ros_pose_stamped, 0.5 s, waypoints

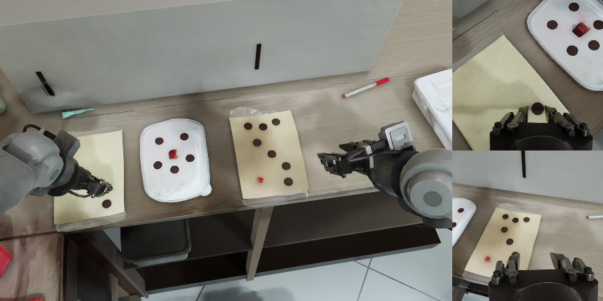R 497 -255 154, 62 16 -77, 26 -97 0, 53. L 559 246 17, 26 -22 -94, -64 -77 0, 30. Camera 118 27 916, 48 -8 -88, -16 -99 0
right_pose: {position: {x: 0.4967, y: -0.2548, z: 0.1544}, orientation: {x: -0.933, y: -0.121, z: -0.336, w: 0.045}}
right_gripper: {position: 0.0532}
left_pose: {position: {x: 0.5588, y: 0.2462, z: 0.0165}, orientation: {x: 0.926, y: -0.334, z: 0.163, w: 0.060}}
left_gripper: {position: 0.0300}

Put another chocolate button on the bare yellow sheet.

right_pose: {position: {x: 0.4961, y: -0.2549, z: 0.1544}, orientation: {x: -0.934, y: -0.118, z: -0.334, w: 0.043}}
right_gripper: {position: 0.0533}
left_pose: {position: {x: 0.5647, y: 0.2199, z: 0.0415}, orientation: {x: 0.926, y: -0.334, z: 0.163, w: 0.062}}
left_gripper: {position: 0.0313}
